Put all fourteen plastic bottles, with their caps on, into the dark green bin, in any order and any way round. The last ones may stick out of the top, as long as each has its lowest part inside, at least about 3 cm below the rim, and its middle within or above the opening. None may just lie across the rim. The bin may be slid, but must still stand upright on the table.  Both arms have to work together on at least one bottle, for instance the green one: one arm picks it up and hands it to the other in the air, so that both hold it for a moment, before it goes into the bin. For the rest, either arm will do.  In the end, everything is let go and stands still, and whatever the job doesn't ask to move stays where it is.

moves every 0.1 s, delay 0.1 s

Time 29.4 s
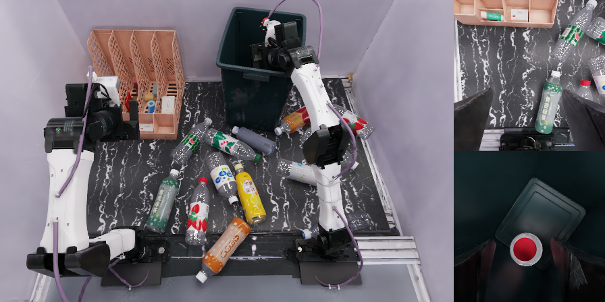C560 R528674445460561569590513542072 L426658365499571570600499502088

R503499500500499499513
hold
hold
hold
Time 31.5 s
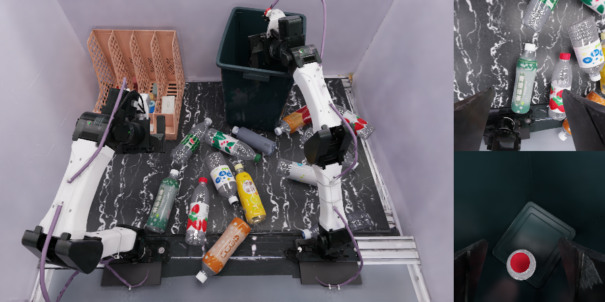C560 R528662450458546578590508544088 L446675358512588546599489497088

R530414436512505501500 L567565452466499504500
R540434422503506498500 L565565451470498507500
R549468413493508497500 L556563454477499509500
R556490413488510496500 L549560461483499508500
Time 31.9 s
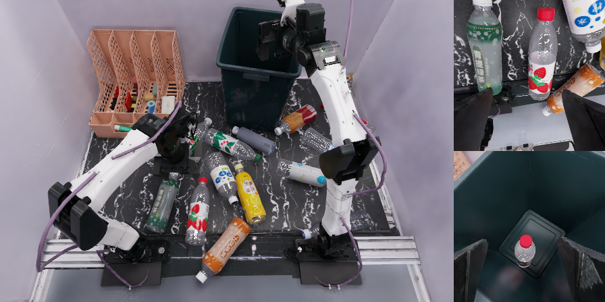C560 R536636430459536584591505542088 L470698342506599509600494493088

R559516415483512495500 L529548473489499506500
R558529416480513495500 L512536482493498504500
R555537418480514495500 L502519491496497502500
R555541419480515494500 L500508494
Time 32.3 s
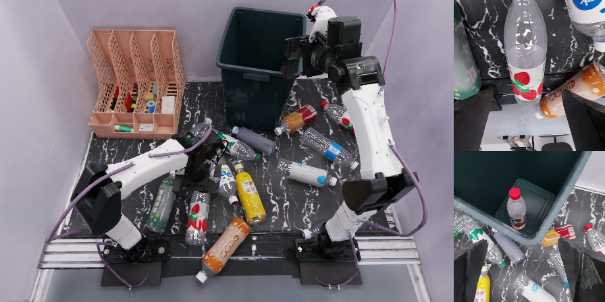C560 R554640405470551581595507531088 L476711336501600500600499492088

R554545419481517494500 L501503495
R554546420482517493500 L500502494
R548543428485517493500 L498502493497500502500
R543539435488516494500 L498502493497500502500
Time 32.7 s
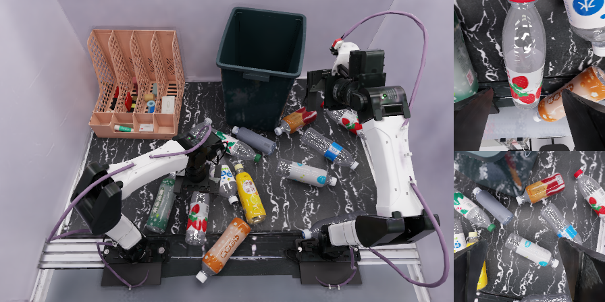C560 R568650385483564575598506517088 L477711337502600501600498494088

R531530454491512495500 L497502494498500502500
R522524468494509496500 L498502496
R513515483496505497500 L498501496
R508513491497503497500 L499499497
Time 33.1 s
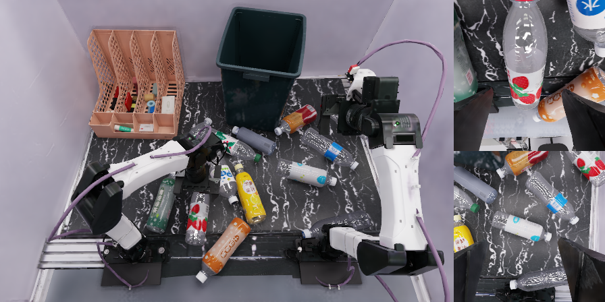C560 R577657371493569572600504506088 L477712336501600500600499494088

R506509494497502498500 L499499498
R506507495498502498500 L498499498
R505507495498502498500
R505506496498502498500
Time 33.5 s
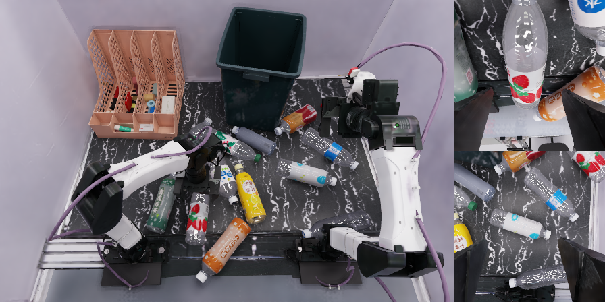C560 R577658370494570571600504505088 L476712336500600500600500494088

R504506496498501498500
R503503497
R502502498
hold
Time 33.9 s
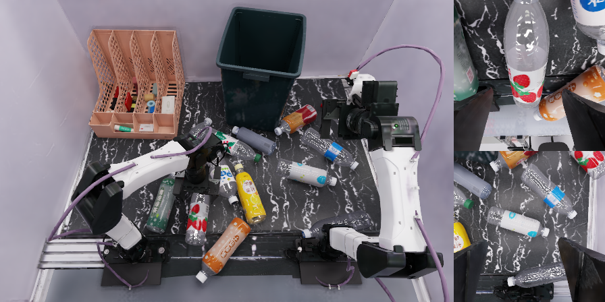C560 R578660369496571570600502504088 L476712335500600499600500494088

hold
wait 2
L501512500
L501524498499501500500
L501540499
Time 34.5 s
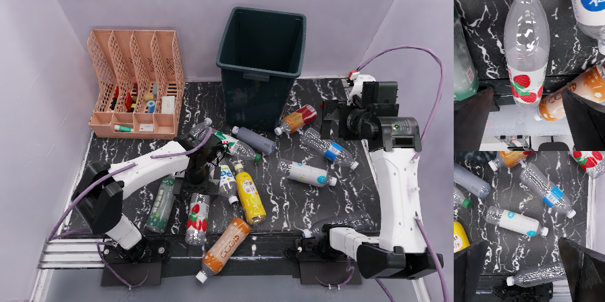C560 R578660369496571570600502504088 L475714334499600498600501494088

L505549501
L508546505502502497500
L511538508504502495500
L513522511505501494500
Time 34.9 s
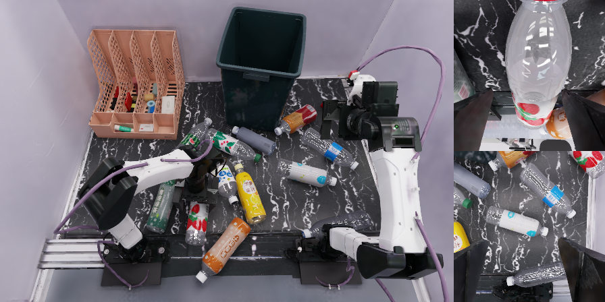C560 R579660369496571570600502504088 L473726332496600495600504494088

L512511511505501495500
L510505509504501496500
L507504506502501497500
L505503505
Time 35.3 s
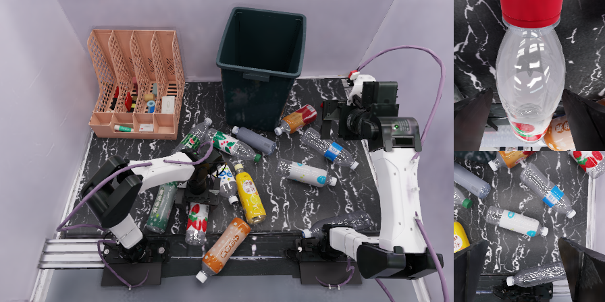C560 R579660369496571570600502504088 L475729334499600498600501494088

L505503504
L503503503
L502502502
L501500501501501499460
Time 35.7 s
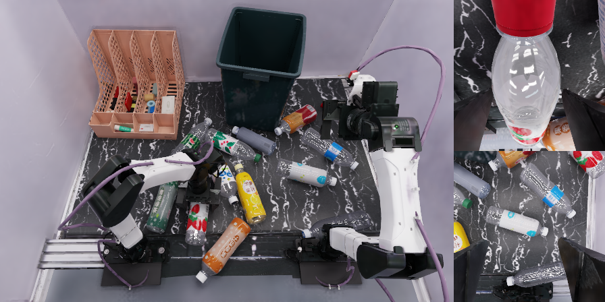C560 R579660369496571570600502504088 L476730335500600498600500493088

L500500500500500500460
L499500500500500500460
L499500499500500501460
R489500497499498504500 L497491496498501501460
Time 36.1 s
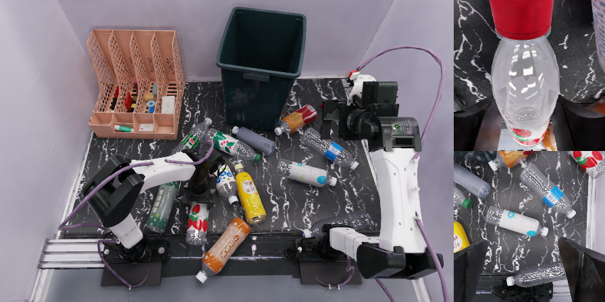C560 R579660369496571570600502504088 L477730335501600499600499493053

R480501494497495507500 L495483493496502501460
R455500488493488514500 L489463494498506494490
R434498483489482520500 L485444497501509486490
R413494477485476525500 L487429503516520478490
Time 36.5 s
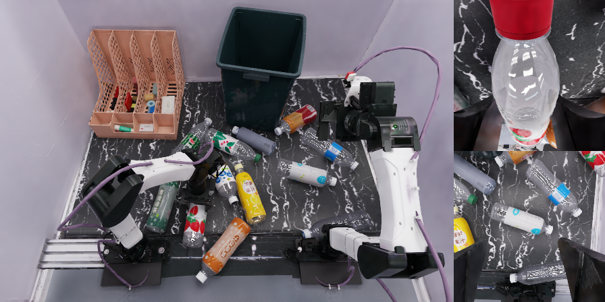C560 R573661367489573567599506509088 L475728333501600495599499489053

R402489473483473528500 L487425507528528475490
R398487468480473528500 L492430502537538480490
R397485464477473528500 L493439498540543488490
R398485464476474525500 L497450496541546496490
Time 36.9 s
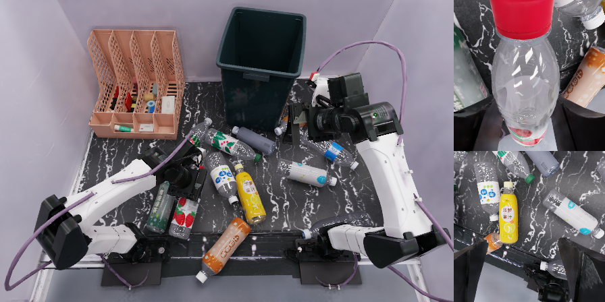C560 R542659360452576543587534536088 L471703334531592523588480457053

R399485464475475523500 L500456499543548500490
R408492468479479518500 L501466503543548506490
R416497472482483515500 L504471507543548510490
R441503481489490510500 L510479510541548516490
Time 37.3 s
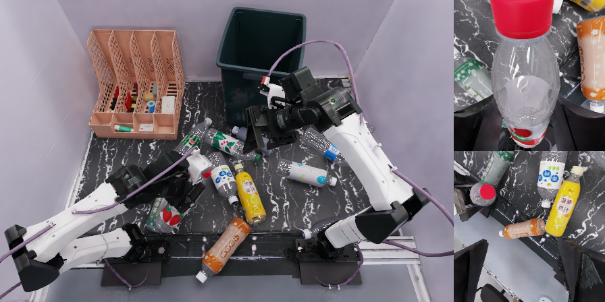C560 R516660352435575515572553545088 L471693330545582535561501420053

R460503488494495507500 L514484512539547520490
R478499495498498506500 L517488513538547523490
R488498497499500504500 L519491513537546525490
R492497497499500504500 L521491512537546526490
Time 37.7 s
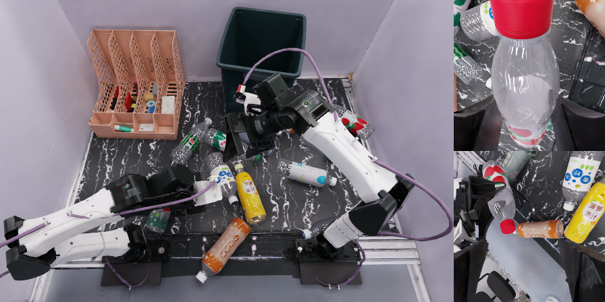C560 R505663349432573505566559546088 L474692330547580537511536407053

R494496497499499503500 L522490511537546526490
R495496496499499503500 L523488510537545526490
R495495496499499503500 L523488509538544527490
R495495496 L524488508538544528490
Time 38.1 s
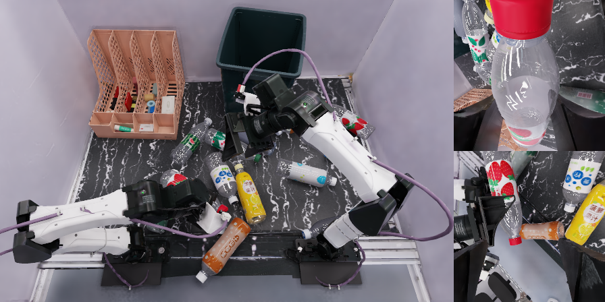C560 R505663349431572506566560545088 L480692330543582539456556429053

R496496496 L524488507538543529490
R498497497 L523489505538542530490
R500498498 L522489504538540530490
L520491502535536528490
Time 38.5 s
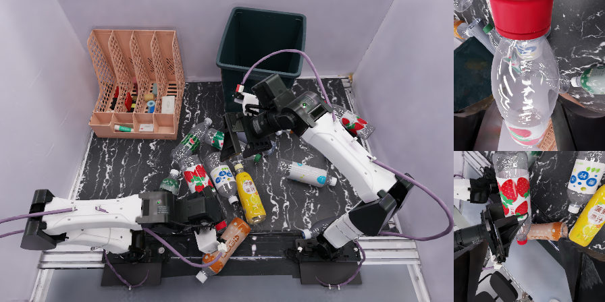C560 R503662348429571504565561545088 L486692329537581545417551477053

L518492501532531525490
L514492502524522517490
L511493502517514511490
L506492504511506504490
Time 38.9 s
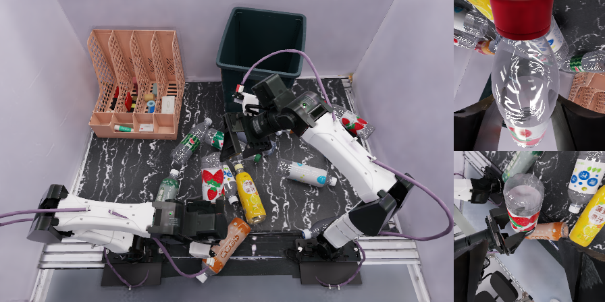C560 R503662348429571504564562545088 L492692327533578553406528518053

L504492504508502501490
L503492504506500499490
L502492504505499498490
L502493505504499498490
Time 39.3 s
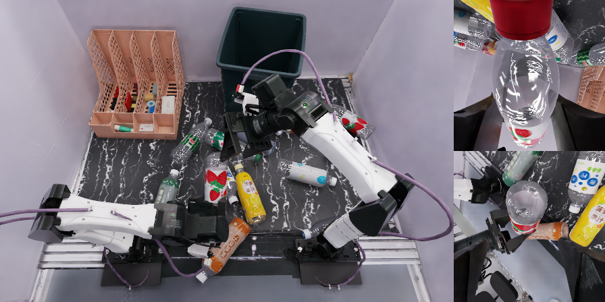C560 R503662348429570504564562545088 L492692327533577555406525522053

L502493504504499498490
L502494504503499498490
L501495503
L501497502
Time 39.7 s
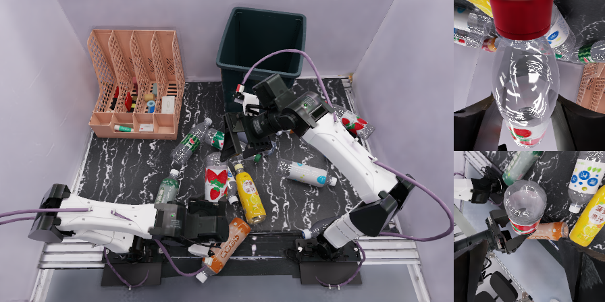C560 R503662348429570504564562545088 L493691328533575557406525522053

L500498501
hold
hold
hold
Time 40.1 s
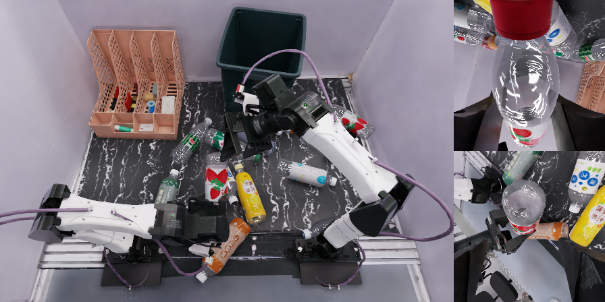C560 R503662348429570504564562545088 L493691328534574558406525522053

R492509500
R484518500499501501500
R473528501
R465532504501502503500
R466524508503502504500
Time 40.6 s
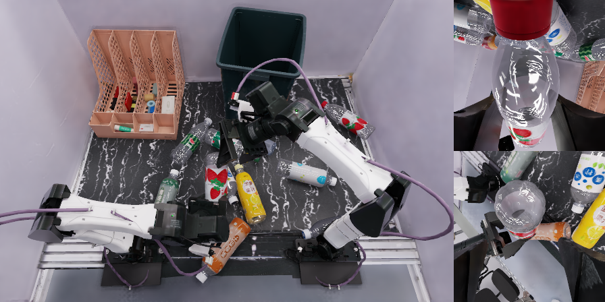C560 R499670345430571501564563544088 L493691328534574558406525522053

R469520512504503504500
R478511514504503503500
R485508513503503501500
R490505511
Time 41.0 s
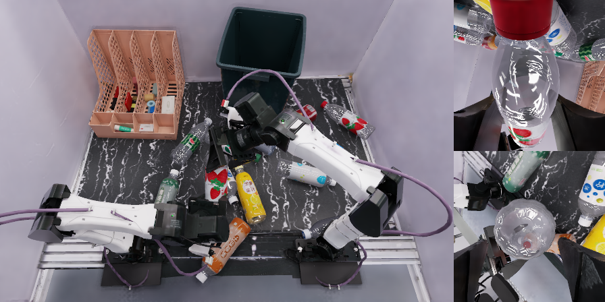C560 R493673346428569503563564545088 L493691328534574558406525522053

R493505509
R494505507
R494504506
R495503505
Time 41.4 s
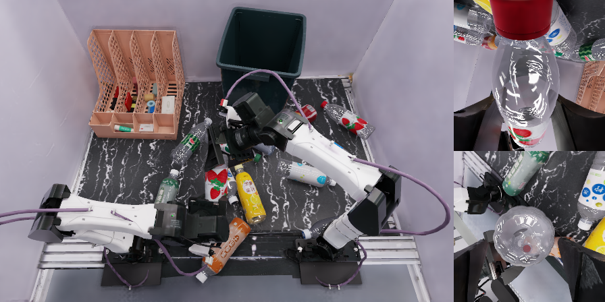C560 R492674347428569504563563545088 L493691328534574558406525522053

R497500504
R498498503501500501460
R499496502501500501460
R499496501501500501460
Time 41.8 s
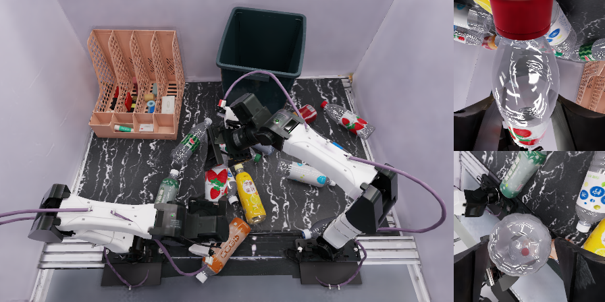C560 R491676348429570505564563544057 L493691328534574558406525522053

R500496501501500501460
R500496501501500501460
R500497501501500501460
R500497501
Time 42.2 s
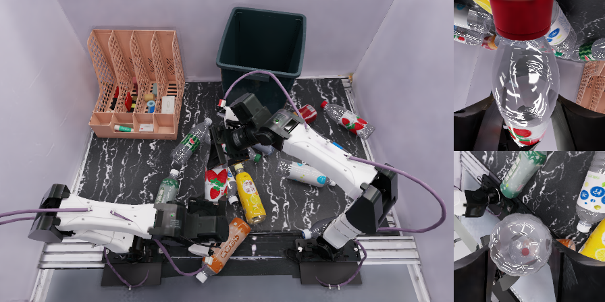C560 R491676348429570505564563544057 L493690328534574558406525522053

R500497500
R499497500
R499497500
R500497500
R500497500
R500498500
R499498500
R500498500
R500498500
R500498500
R500498500
R500498500
R500498500
R499498500
hold
R499498500
L501500499500500500537
L501500500500500500537
L501500500500500500534
R502502498
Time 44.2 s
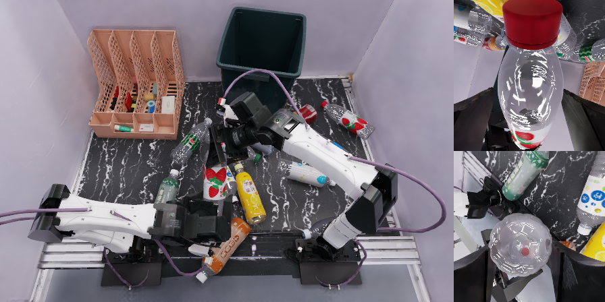C560 R490674349427568506563563545057 L493691328534575557406525523087

R504506496497500498490 L492496498501498502500
R504508496497500497490 L484492496501496504500
R504508496497500497490 L473479487501494505500
R504507496497500497490 L463467480502493506500
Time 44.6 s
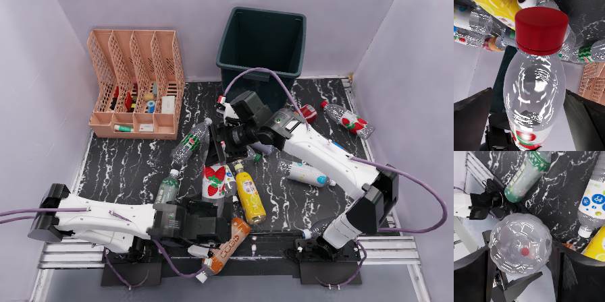C560 R490673349426567507562563546057 L492690326534576556406526522088

R506502502498502498490 L458454475499488501500
R507495508500504499490 L454447475495483498500
R510476523506509503490 L455460497487470490500
R514457537511514507490 L458476516480459486500
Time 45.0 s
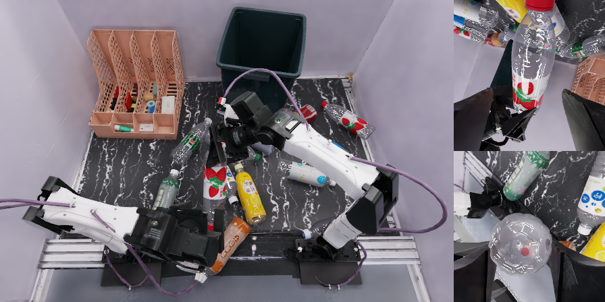C560 R491674349427568506563563545057 L487675315536577552407533516088

R520434553517521512490 L457493534478450483500
R524419561521524515490 L457497537477447480500
R526412563523526516490 L459495534479447476500
R527410565525526517490 L461493531480447474500
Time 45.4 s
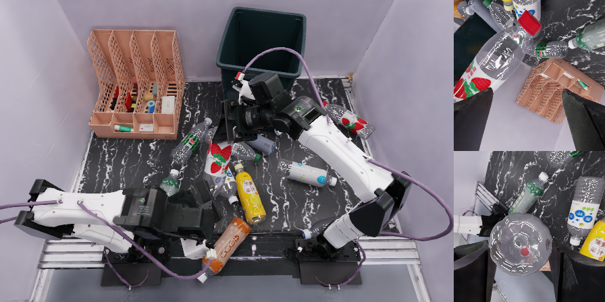C560 R497656362424558528564563543057 L476670324526582551419548466088

R528412565525526517490 L463493529483448473500
R530413565525526517490 L465495528484448472500
R533411565526526517490 L467496527487448471500
R534410565527526518490 L469494527489448469500
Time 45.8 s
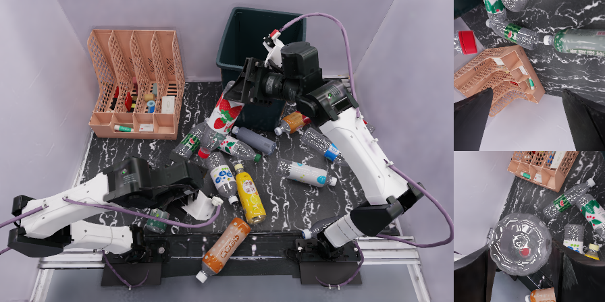C560 R507627381427532561564564543057 L463667336518584551471554421088

R535415567527526516490 L472492528493448467500
R538420569527527515490 L474490529495448466500
R542429572529527509490 L474489530498448465500
R548437573530528503490 L474488531500449465500
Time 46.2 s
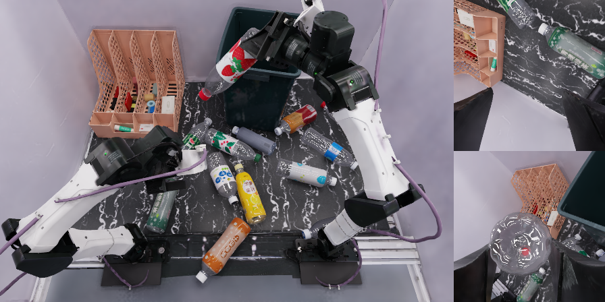C560 R516605396439507579565562545057 L453666344513583554525550417088

R547473573525524486490 L473487532502449464500
R543505573518521470490 L473486534504450463500
R529547561505511461490 L472484536506451462500
R516576550493502457490 L470484538507453462500
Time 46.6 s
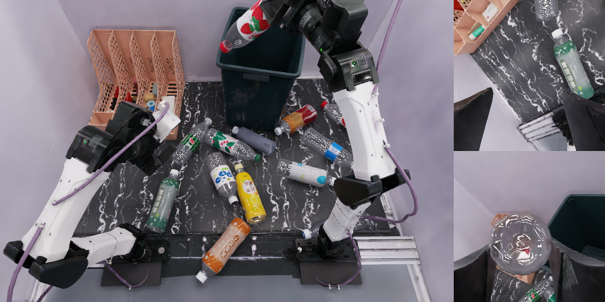C560 R528595415456493589579545543057 L441663353506580560577535447088

R508592536485496460490 L471485537508458466500
R503590526482492464490 L472487535509463469500
R502580520483492472490 L479490526508474478500
R502568517485494477490 L484491520507482485500
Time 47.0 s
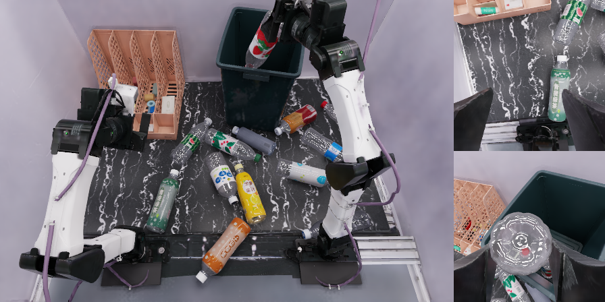C560 R531618425456519587589520541057 L429661361499575566599510490088

R501554522489499484490 L493492514505491491500
R500541527493503488490 L499493511505496495500
R501531534498505493490 L501494509504498497500
R503528539501507495490 L500495507504499498500
